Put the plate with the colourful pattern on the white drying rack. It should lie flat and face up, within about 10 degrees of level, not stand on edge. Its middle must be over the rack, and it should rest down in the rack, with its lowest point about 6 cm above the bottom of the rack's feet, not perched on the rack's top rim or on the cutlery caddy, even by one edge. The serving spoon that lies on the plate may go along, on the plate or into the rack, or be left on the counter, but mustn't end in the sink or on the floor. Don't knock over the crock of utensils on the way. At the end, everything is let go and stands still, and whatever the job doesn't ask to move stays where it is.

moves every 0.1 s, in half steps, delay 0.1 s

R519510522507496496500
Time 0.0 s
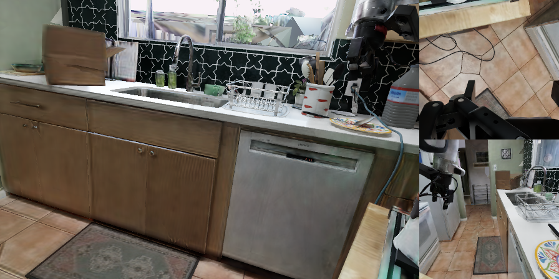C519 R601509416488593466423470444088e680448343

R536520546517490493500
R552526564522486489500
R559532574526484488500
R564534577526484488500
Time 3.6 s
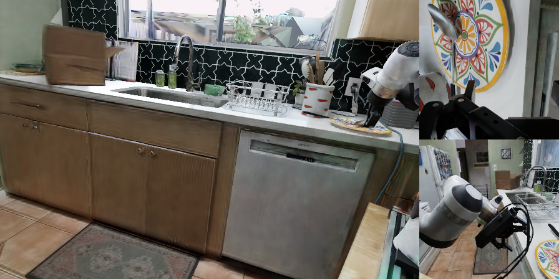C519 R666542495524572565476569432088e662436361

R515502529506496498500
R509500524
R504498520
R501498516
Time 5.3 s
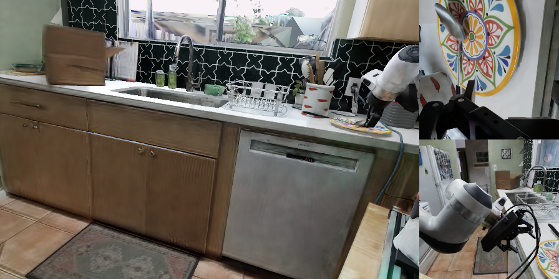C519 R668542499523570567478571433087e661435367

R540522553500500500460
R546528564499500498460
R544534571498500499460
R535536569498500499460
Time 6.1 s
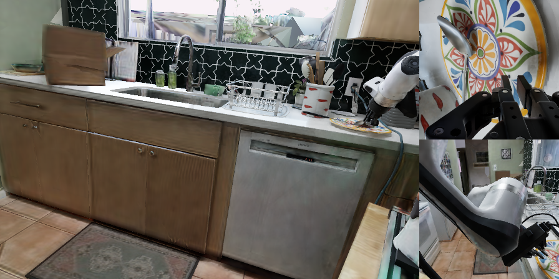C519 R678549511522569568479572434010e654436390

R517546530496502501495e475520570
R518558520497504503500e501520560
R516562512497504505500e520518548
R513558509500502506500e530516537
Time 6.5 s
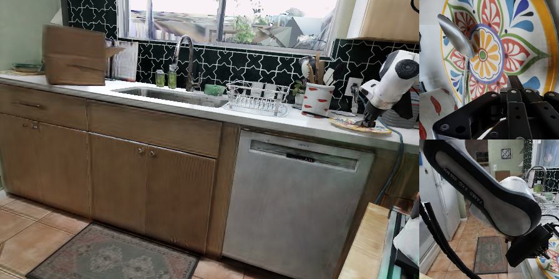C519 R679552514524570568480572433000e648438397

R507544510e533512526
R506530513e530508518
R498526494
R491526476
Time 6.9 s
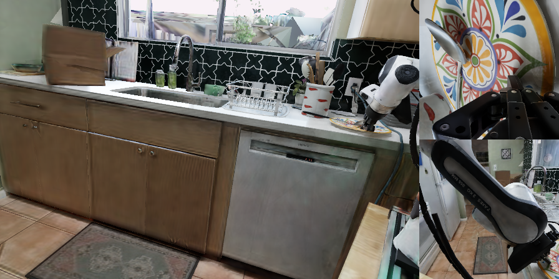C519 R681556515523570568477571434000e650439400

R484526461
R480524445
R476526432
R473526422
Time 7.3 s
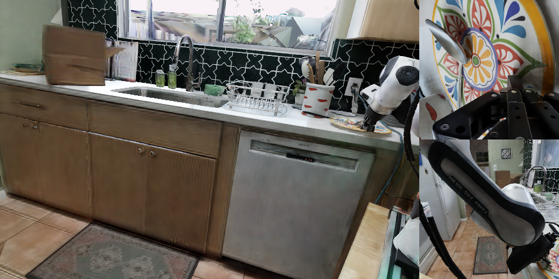C519 R680556513523569568476572435000e651438398

R474526418
R475526416
R475526416
R475528416
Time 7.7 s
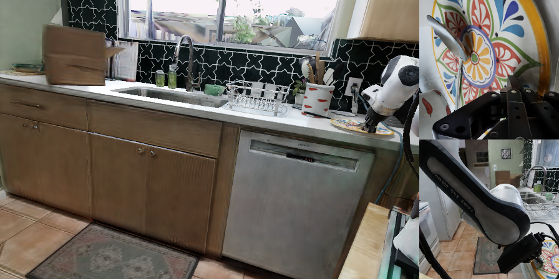C519 R677556508523569568476572435000e649437393

R473528416
R473528416
R479526429
R483524442
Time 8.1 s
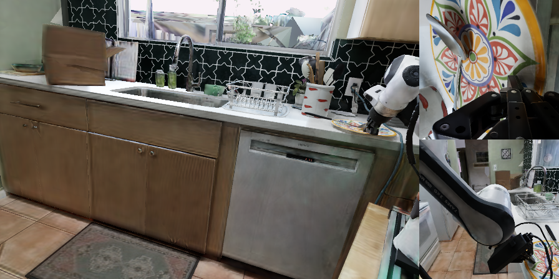C519 R675555500523569569476572435000e647435387

R489522455495498497500
R491520463495498497500
R494492473495498497500
R496464478495498497500
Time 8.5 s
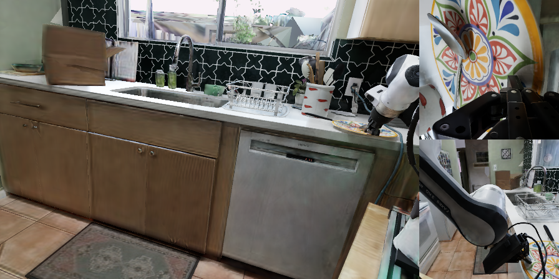C519 R674555498523569569476572435000e647434383

R491460463508498493500e508494421
R488458453524498489500e513494388
R481466443535500485500
R472472433543500483500
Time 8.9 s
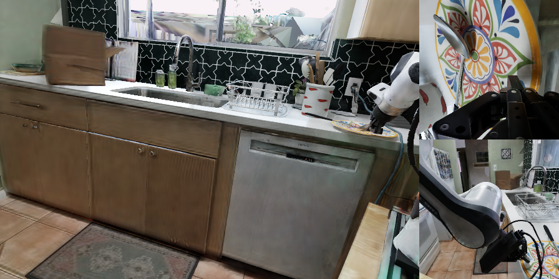C519 R674553495523567570478574437000e648434378

R471476431547500482540
R476478432547500482540e528514369
R481490441549500483537e548514400
R482502447550500485527
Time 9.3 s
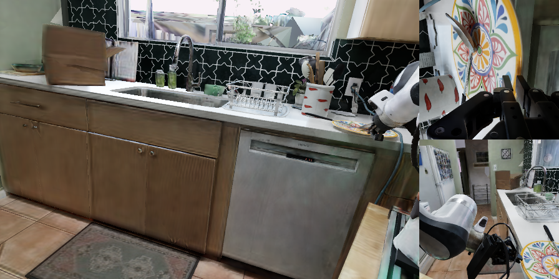C519 R671552488528550582484586452017e650434366

R486520467547504482518
R487516479533502486508
R490512488518498491500e447492540
R494504495508498493500e449494525
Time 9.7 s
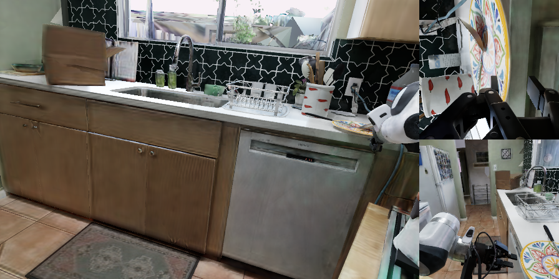C519 R669555484533531589489595471040e652434365

R501496498507498494500
R509494495505500494500
R512492497505500494500
R507494496
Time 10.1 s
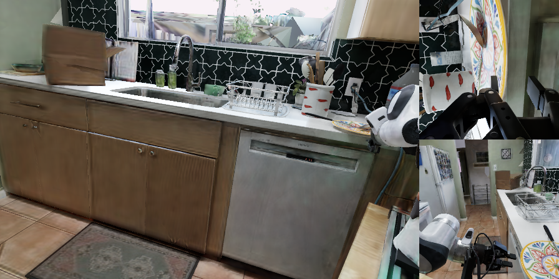C519 R669555484533529590490596473040e648434368

R503498495
R498500494
R497500497
R496500499
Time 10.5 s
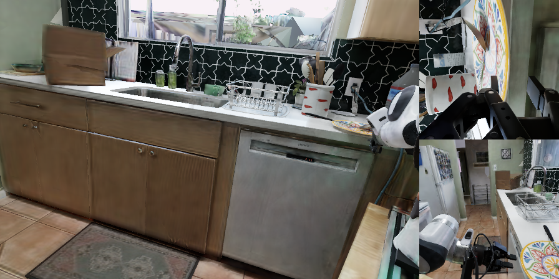C519 R670555483534528590491596474040e646434368

R496498501e508500498
R496498501e510500497
R496498501
R494498502
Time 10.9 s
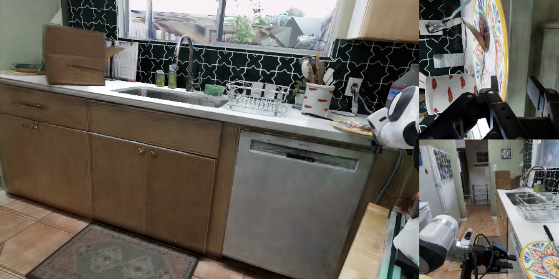C519 R670555483534528590490596474040e646434368

R494498502
R494498502
R494498502
R494498502
R494498502e508500498
R496498501e508500498
hold
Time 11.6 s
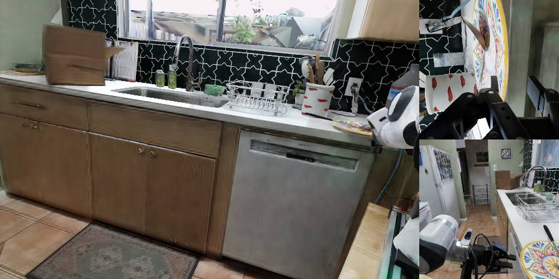C519 R670555483533528590491596474040e646434368

hold
hold
hold
hold
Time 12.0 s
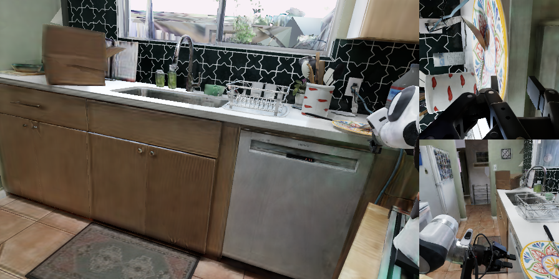C519 R670555483533528590491596474040e647434368

hold
hold
hold
hold
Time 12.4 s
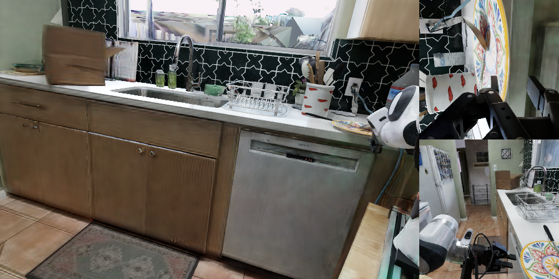C519 R670554483534528590491596474040e647434368

hold
R502504522506502498500
R506506540509506495500
R506512540509508495500
R511522545506512498500
R519528544504516501500
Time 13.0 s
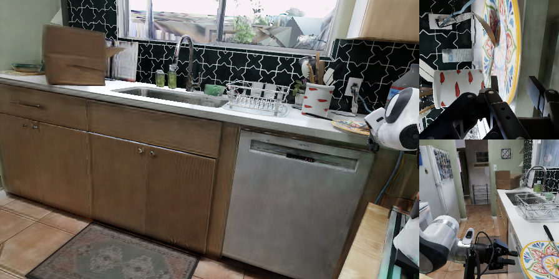C519 R668552487532521592496598479040e647434372

R527528542505520503500
R534528536504524505500
R537530527504526507500
R542528521505528509500
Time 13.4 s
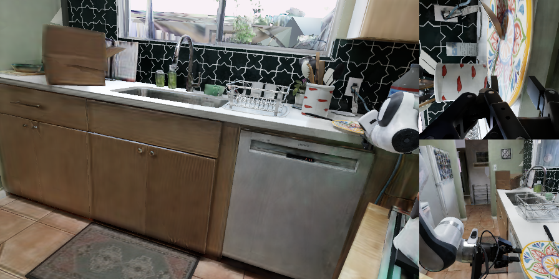C519 R666553493531517594500598482040e646434380

R543526519505530511500
R544526516503530512500
R544526514503530512500
R542524508503528512500
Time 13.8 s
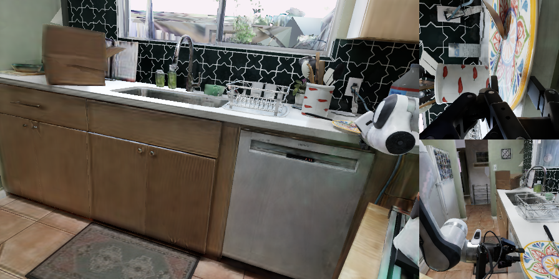C519 R667553496532515594501599484040e645435386

R542524502501528512500
R541522496501528512500
R542520494501528512500
R540518494501528512500
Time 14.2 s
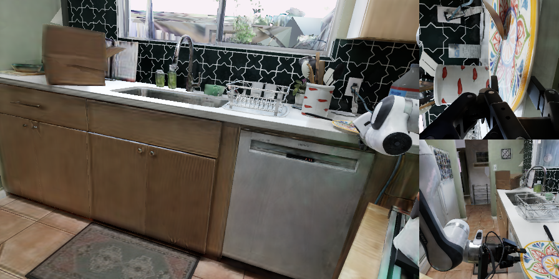C519 R667554498533514593501599485040e645435389

R540518494501526512500
R540518493501524510500
R539516491500522508500
R536510489500520506500
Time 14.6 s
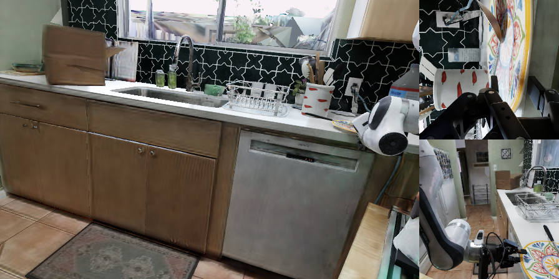C519 R668556498536515592497599485040e644436391

R532504489499516504500
R524500491501512502500
R516498491501508502500
R510496493
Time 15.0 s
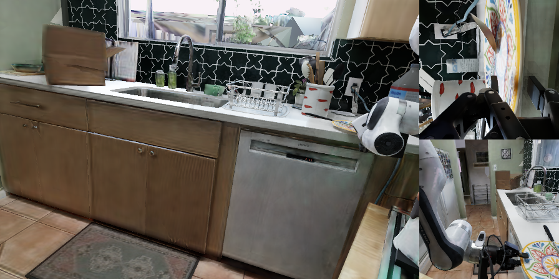C519 R671557497541516590495599485040e644436392

R505496496
R503496497
R501496498
R499496498
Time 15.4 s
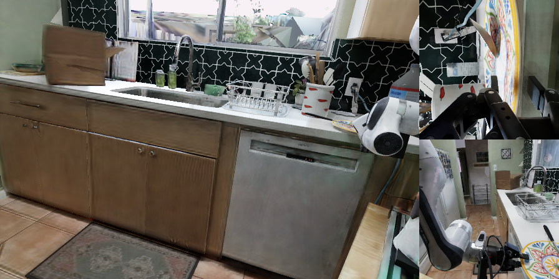C519 R672557497543516589494599485040e644436392

R498496499
R498496499
R498496499
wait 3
R499502496
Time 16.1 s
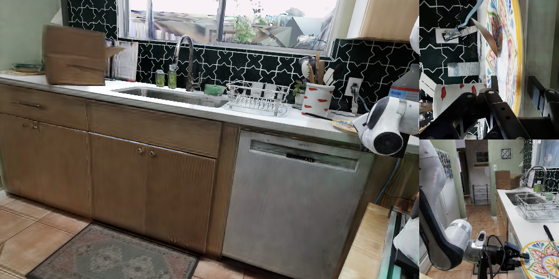C519 R672556497543515589494599486040e644436392

R499502496
R499502496
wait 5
R500500500500500500460
R500502500500500500460
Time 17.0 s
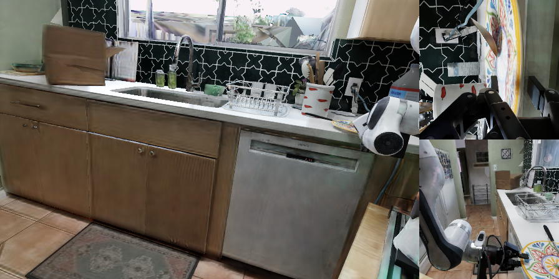C519 R672556497543515589494599486037e644436391

R500502500500500500463
R500502500500500500473
R500500500500500500484
R501500502500500500493
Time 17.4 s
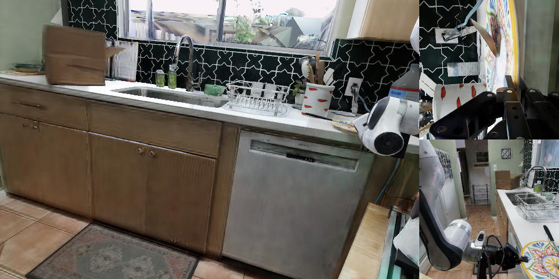C519 R672556497543515589494599486007e644436391

R501500502500500500493
R501500502500500500493
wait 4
R503484497501500498493
R507468494505500496493
R511436486509500495493
R515408479512500492493
R516368468514500492493
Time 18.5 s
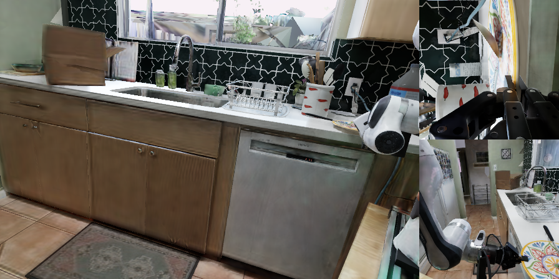C519 R672554496543515589494599486007e645435387

R514334463516498491493
R511354467515498494493
R508342462515498494493
R503336460511498495493
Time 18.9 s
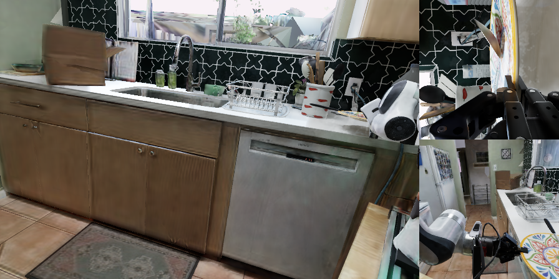C519 R674539493543512589496599489007e646434368

R501322466511498495493
R500354473512500497493
R501348477512502497493
R465368496510498497493
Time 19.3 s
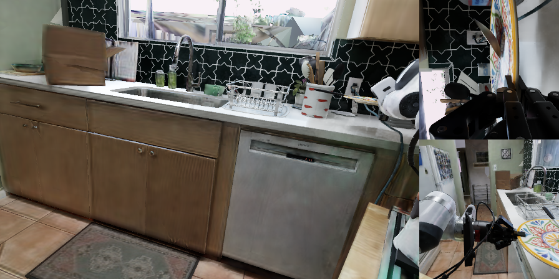C519 R674519489542510590497599490007e645440341

R427378513508494498493
R404400528508490498493
R396424537508490498493
R397446541506490498493
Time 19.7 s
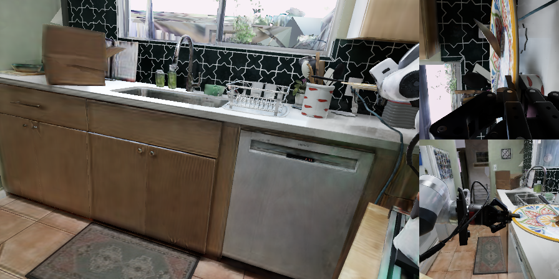C519 R663506489540509591498600491007e643444331

R425460535506492498493
R425468537504492499493
R424470541504494501493
R411470545504494501493
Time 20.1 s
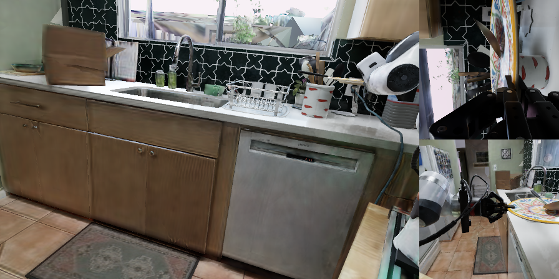C519 R651505492535509593498600491007e643444332

R427470542506494498493
R426472545508494498493
R424474545508496498493
R412474549506496500493
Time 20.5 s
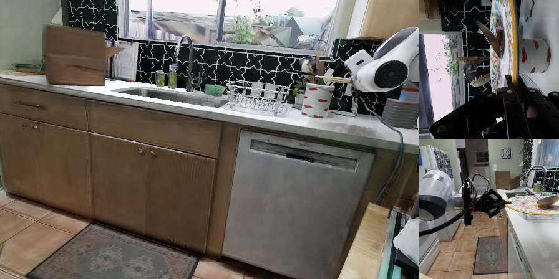C519 R640504495531510595499600490007e643442336

R425474543506496500493
R424474547506496498493
R421476550506496498493
R411476553506496498493
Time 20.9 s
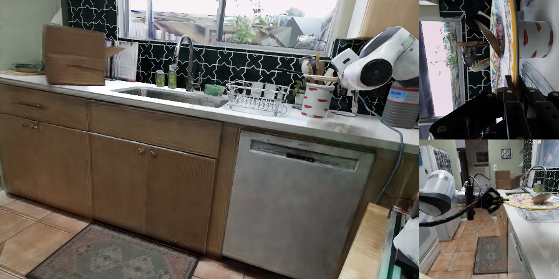C519 R628504498527510596499599490007e642439342

R426476547506498500493
R423478552506498500493
R423478556506498500493
R414478561506496500493
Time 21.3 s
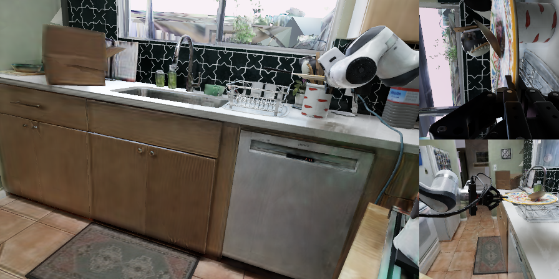C519 R618505502524511597499599490007e641437348

R428480554
R426482561504498499493
R426484568502498499493
R418482574502498501493
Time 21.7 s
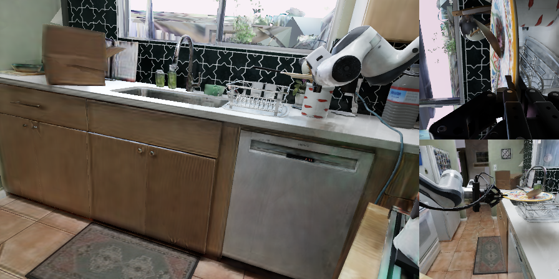C519 R608505507520511597499599489007e640435356

R431482564
R434484574502500501493
R436488581501500502493
R433488593498502501493
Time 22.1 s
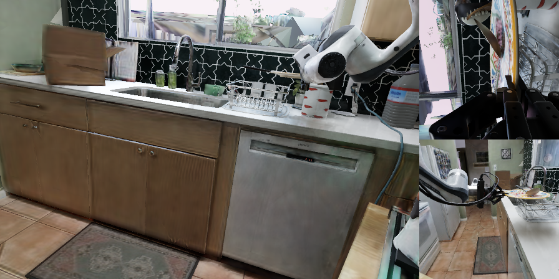C519 R599505514518513598498599487007e638434366

R446488580
R449490588499502502493
R453492595497502503493
R453492601495502504493
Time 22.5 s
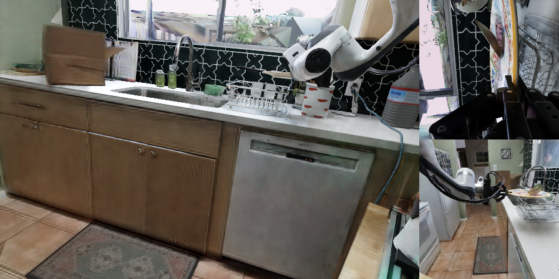C519 R591506525517517597497599484007e636434378

R462494590
R467496587494502502493
R473496579
R475494572494502502493
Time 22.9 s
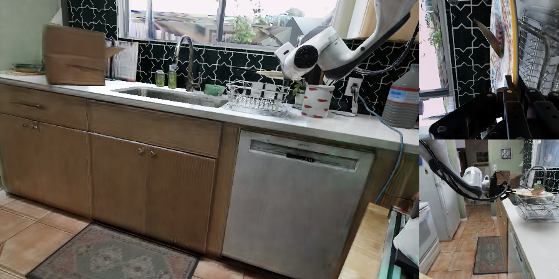C519 R587507535517520596496598480007e634436388

R477492565
R481492558
R484492551499502502493
R486492546
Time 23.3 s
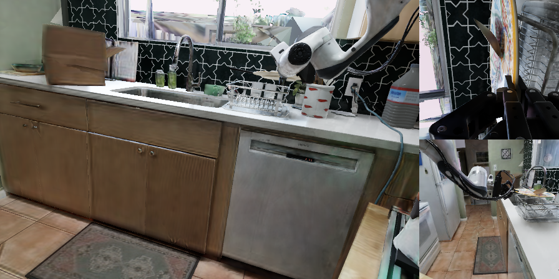C519 R585507540517522596495597478007e633437394

R487490541
R487490539498500501493
R487490539
R489490534
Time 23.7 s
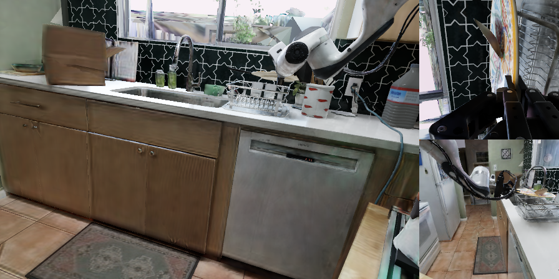C519 R583508544516524596494597476007e633439397

R492490529
R495490524
R494490521
R494490516
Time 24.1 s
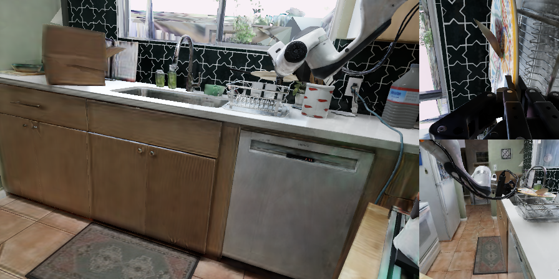C519 R583507546517524596494597476007e633439399

R495494510
R495498504
hold
hold
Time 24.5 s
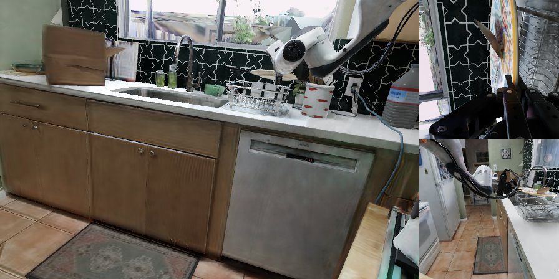C519 R582506548517524596494597476007e633440400

hold
R504498499
R504498499
R504498499
R503498497
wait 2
R489502514
R475508528
R456516550498502501493
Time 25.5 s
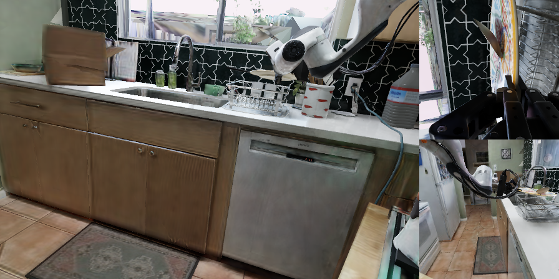C519 R582506548517524596494597477007e632441402

R441524567
R435530577
R437540577496500501493
R446546570
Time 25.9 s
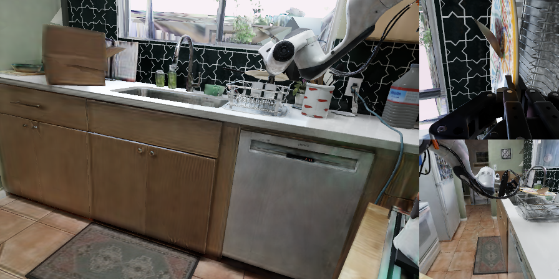C519 R575508554517525595494597476007e630444408

R453544562494500502493
R461538553
R469528543
R475524530
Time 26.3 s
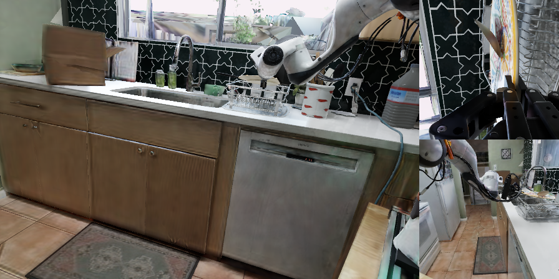C519 R569515562517528595494596473007e627450417

R483522522499500502493
R487522514
R491520511496500501493
R492520509
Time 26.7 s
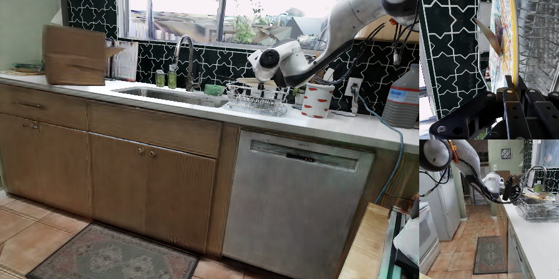C519 R568518564517529594494596472007e626453420

R492520509
R492520509
R492514509
R492510507
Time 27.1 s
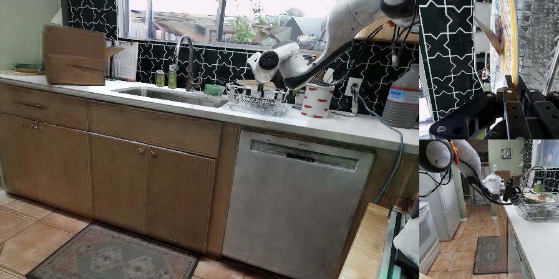C519 R568521565517530594494595471007e626453421

R492506507
R491506505
R491508505
R493508504
R493508504
R495506504
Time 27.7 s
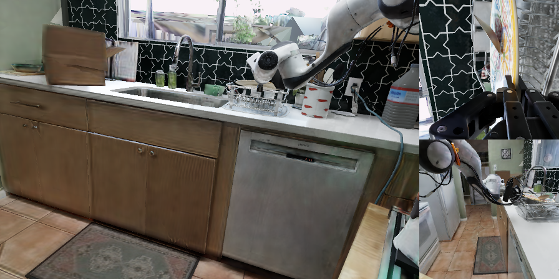C519 R567521565517530594493595471007e625454422

R499502504
hold
R502496501
R502496501
